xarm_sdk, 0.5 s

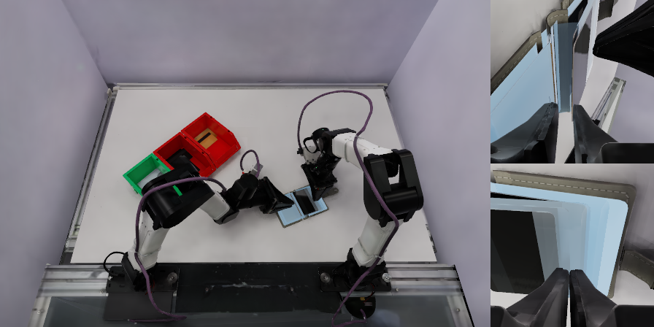R 255 -219 25, -10 18 -98, 35 -91 -20, 0. L 233 -130 26, 33 -85 -41, 17 -37 91, 12. Camera -166 12 948, 51 0 -86, 0 -100 0
right.set_servo_cartesian([255.0, -219.2, 25.4, -168.2, 1.5, 21.2])
right.set_gripper_position(0)
left.set_servo_cartesian([232.6, -129.8, 26.3, 114.0, 1.4, 21.6])
left.set_gripper_position(119)

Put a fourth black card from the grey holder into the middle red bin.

right.set_servo_cartesian([260.5, -217.5, 19.3, -168.3, 0.0, 21.3])
left.set_servo_cartesian([232.3, -139.0, 23.5, 113.2, 1.1, 21.1])
